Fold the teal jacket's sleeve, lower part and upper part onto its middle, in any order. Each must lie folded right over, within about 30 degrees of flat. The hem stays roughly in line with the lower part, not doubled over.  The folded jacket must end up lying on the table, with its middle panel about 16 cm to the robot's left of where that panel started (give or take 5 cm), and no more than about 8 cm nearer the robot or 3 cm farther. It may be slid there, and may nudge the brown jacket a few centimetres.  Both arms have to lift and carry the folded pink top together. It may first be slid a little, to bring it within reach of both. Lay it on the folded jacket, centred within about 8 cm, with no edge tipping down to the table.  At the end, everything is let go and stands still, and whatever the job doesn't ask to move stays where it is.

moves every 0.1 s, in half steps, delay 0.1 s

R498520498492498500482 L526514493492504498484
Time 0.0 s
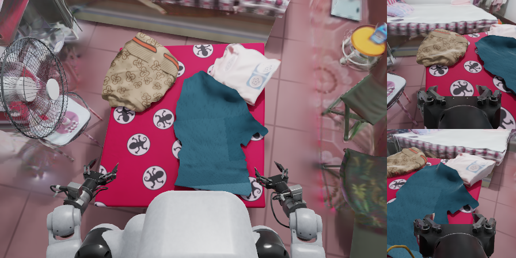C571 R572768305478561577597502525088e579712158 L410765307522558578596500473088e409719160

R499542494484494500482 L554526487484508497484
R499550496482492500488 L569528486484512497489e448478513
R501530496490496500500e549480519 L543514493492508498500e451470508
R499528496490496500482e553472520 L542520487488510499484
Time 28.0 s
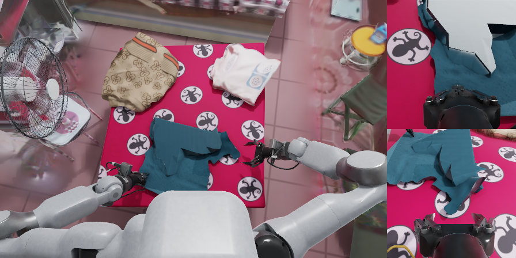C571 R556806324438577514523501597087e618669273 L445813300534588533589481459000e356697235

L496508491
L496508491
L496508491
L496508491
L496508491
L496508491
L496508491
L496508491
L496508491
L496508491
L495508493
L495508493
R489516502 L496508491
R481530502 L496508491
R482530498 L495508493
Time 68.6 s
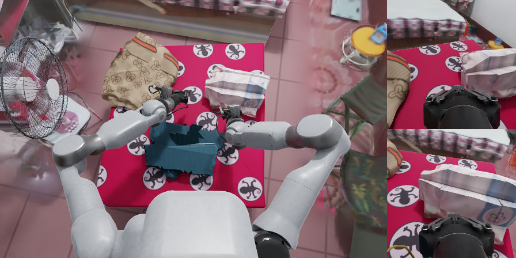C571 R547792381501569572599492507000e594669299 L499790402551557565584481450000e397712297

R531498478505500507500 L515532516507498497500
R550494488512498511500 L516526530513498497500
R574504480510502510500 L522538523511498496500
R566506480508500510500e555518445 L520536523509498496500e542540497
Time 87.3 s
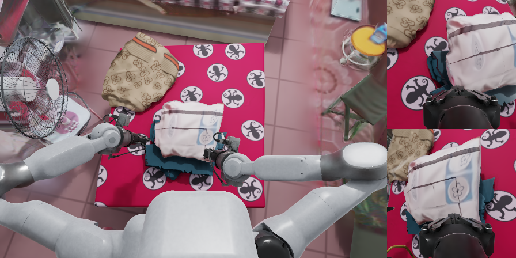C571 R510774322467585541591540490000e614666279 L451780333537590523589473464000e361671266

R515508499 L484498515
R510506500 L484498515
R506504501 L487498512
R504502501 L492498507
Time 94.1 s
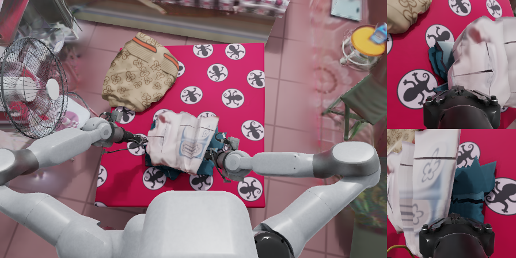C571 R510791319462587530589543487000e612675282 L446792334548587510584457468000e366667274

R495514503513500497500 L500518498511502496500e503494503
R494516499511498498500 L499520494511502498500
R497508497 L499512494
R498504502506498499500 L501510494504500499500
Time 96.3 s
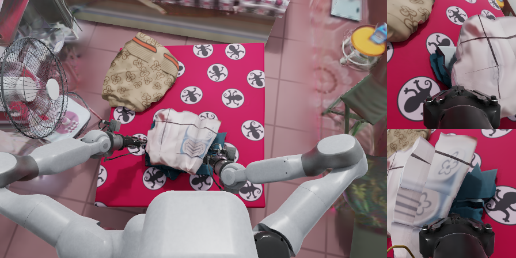C571 R510795322466582545591541495000e609678286 L446797336552581525582459461000e364669272

R506496511506486528500
R526506512506488530500
R524504513508488530500
R523506515508488530500e519502469
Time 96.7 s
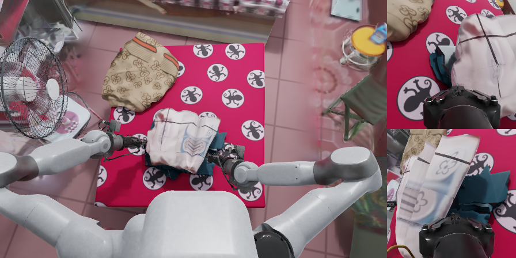C571 R509793324442568544578561508000e615679278 L446797336552581525582459461000e364669272

R521506515506488530500e507504487
R523506517506488528500
R523504517508488530500
R522498513504494519500
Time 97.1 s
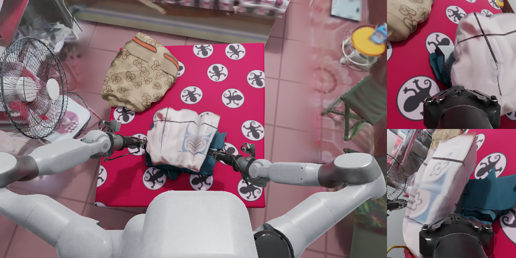C571 R510792327422549540559578520000e617680275 L446797336553581525582459461000e364669272

R520492513501498506500e494488511
R507476508e495474511
R503474505
R502472498
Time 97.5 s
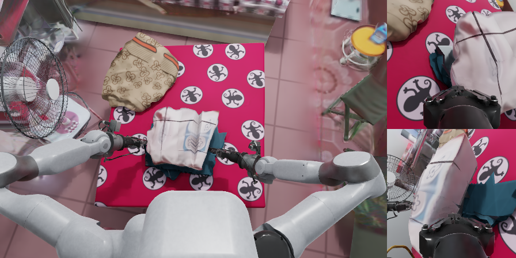C571 R513789329420546539557579521000e617679275 L446797336552581525582459461000e364669272

R503472497
R503474497
R503472497
R501472496
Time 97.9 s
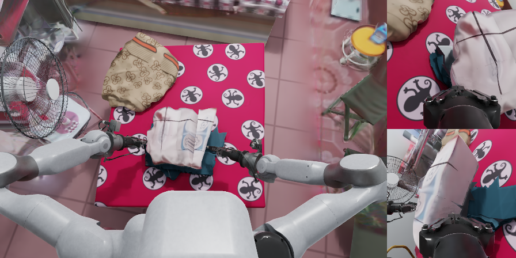C571 R513783329421546539557579521000e619675272 L446797336552581525582459461000e364669272

R499472496e507482487
R497472495
R499472496
R505474495
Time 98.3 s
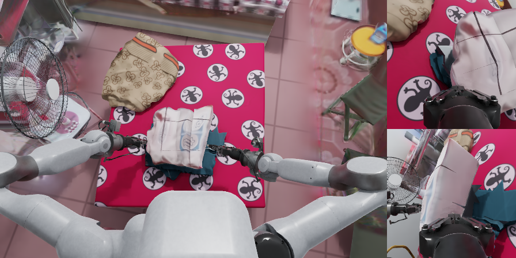C571 R513777329420546539557579521000e621672268 L446797336552582525582459461000e364669272

R510476494
R525484489
R536490487
R539498490
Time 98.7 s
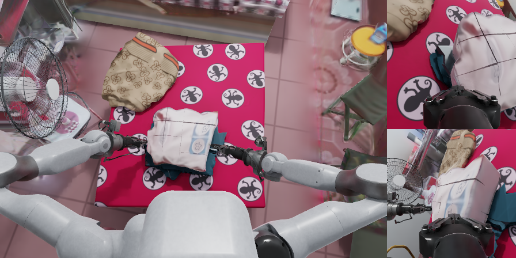C571 R517773327420546539556580522000e623670263 L446797336552582525582459461000e364669272

R522500495
R519500496
R522500493
R522502495
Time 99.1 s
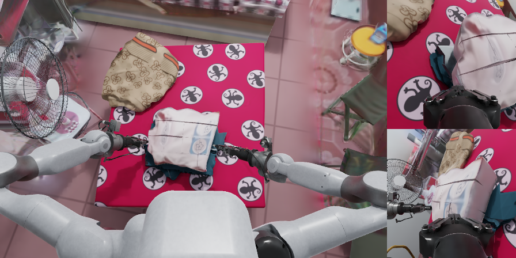C571 R520772327420546539556580522000e625669258 L446797336552582525582459461000e364669272

R519502496
R519502496
R517502496
R518502494
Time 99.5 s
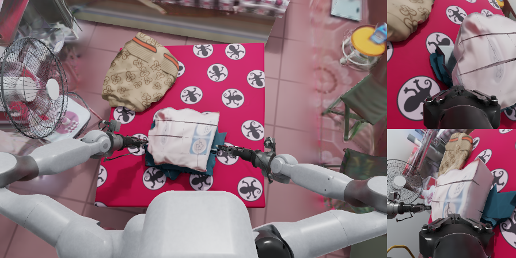C571 R523771326420546539556580522000e626669254 L446797336552582525582459461000e364669272

R515502495
R511504496
R507504497
R505504497
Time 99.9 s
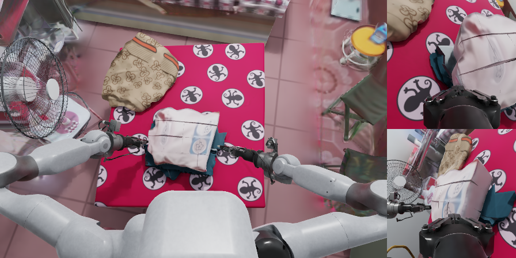C571 R525771326420546539556580522000e627669252 L446797336552582525582459461000e364669272

R505504497
R505506497
R504504499
hold
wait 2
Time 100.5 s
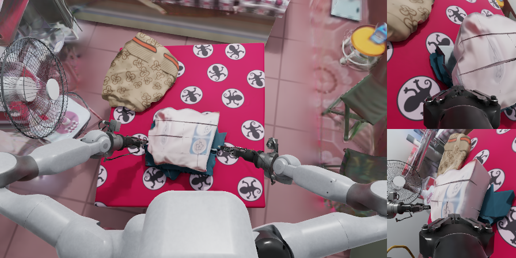C571 R525772325420546539557580521000e627669252 L446797336552581525582459461000e364669272

hold
R511514494513494495500 L485498503
R525528489527488488500 L468496507
R532538485528488484500 L454492512
R530534486528488484500 L453486510
R530534484528488486500 L456472507500500502517
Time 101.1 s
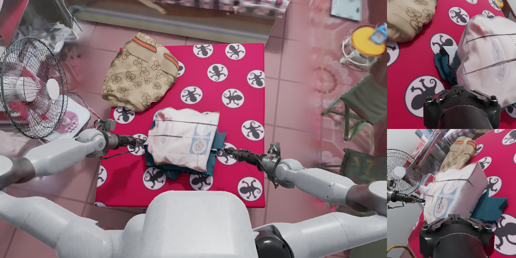C571 R530777323421546542561566543000e627671252 L440795337553581524582459460000e362668267

R530536484528486486500 L454462504500500502517
R528540486528486484500 L456450505500498500531e477496440
R523540489528486484500 L459446499500498500521e476500433
R515548489528486484500 L463440500502498498530
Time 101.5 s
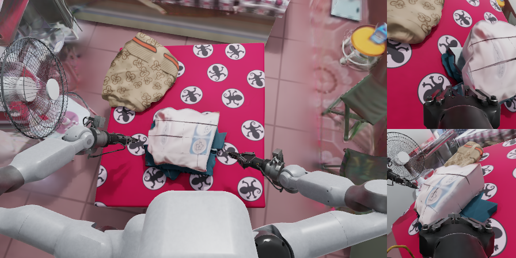C571 R536784320422545544562548562000e626673256 L430786336552582523582459461032e358667257

R510554492526488483500 L463440500502500498521
R499560496526488483500e485538540 L461440500502500498530
R492562498526486485500e483548539 L461442502502498500521
R492538498514492493500 L479464503502498500512
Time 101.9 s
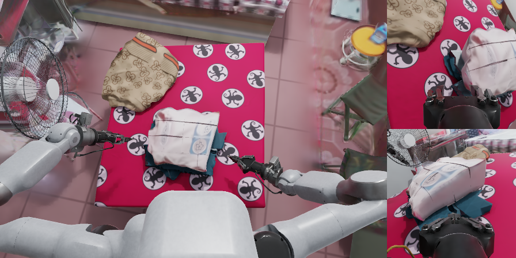C571 R536796319423545546560526576000e623679263 L422775335552582523582459461067e355668246

R494534501512494492500 L483466504502500498521
R493536505517492489500 L478466497500500500519
R490538500514492491500 L474464505502498500512
R494522501509496496500 L484478500
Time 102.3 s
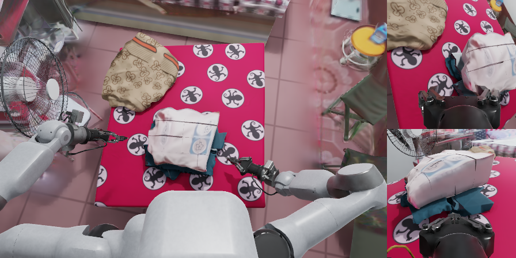C571 R535803319424545547558514580000e620684269 L419768335553581524582458461088e354669240

R494518499507496495500e495520503 L490492500
R496520501509496496500e495522503
R495520503509496496500 Le504476511
R494516501507496495500 Le505470515
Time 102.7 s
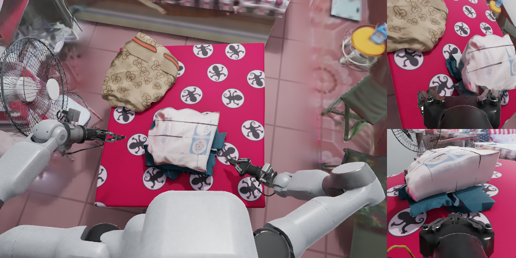C571 R535807319424545547556508583000e619688271 L418767335553581525582458461088e354667239

R493510503507496497500
R494510501506496499500
R496512501505498497500 Le508466518
R496512501505498497500 Le511456523
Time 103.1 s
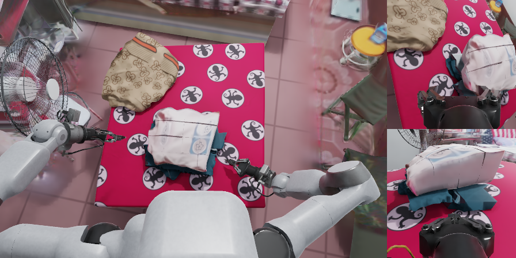C571 R535810319425545548555503584000e618691272 L418767335553581525582458461088e355664241

R493508503 L494500501
R495502503
R496498501 Le506480511
R496498501 Le506480511
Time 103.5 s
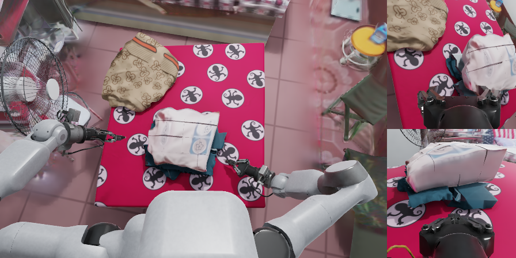C571 R534811319424545547554501584000e617692272 L418767335553581524582459461088e356660243

R496498501
R496498501
R496498501
hold
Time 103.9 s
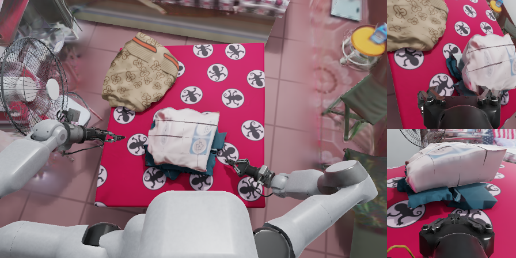C571 R534811319424545548554501584000e617692272 L418767335552582524582459461088e356658243

hold
hold
hold
R491506504
R482514508
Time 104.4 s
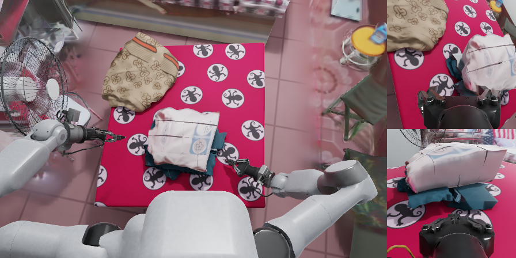C571 R533811319424545547554502584000e616693274 L418767335552582524582459461088e356658244

R479518512
R483520511
R486516509
R486512509
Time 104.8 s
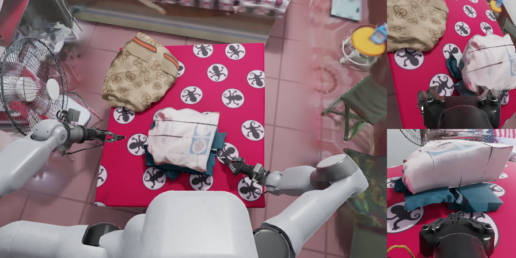C571 R528814322424545547554501584000e612695279 L418767335552582524582459461088e356658244

R483510511
R483506511
R483504511
R483506511
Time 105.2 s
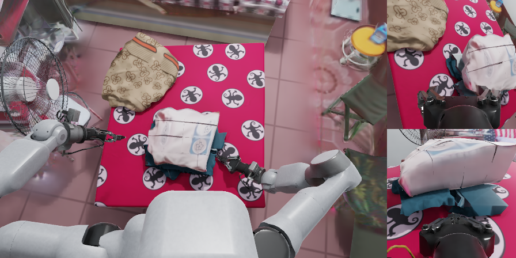C571 R524815324424545547554501584000e609696282 L418767335552582524582459461088e356658244

R489504512
R495502511
R503498513
R503496515
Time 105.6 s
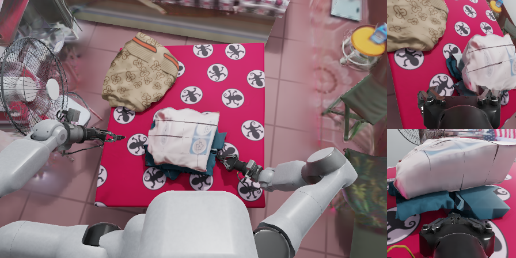C571 R522815326424545547554502584000e608697284 L418767335552582524582459461088e356658244

R506496518
R507494516
R503494513
R503492513
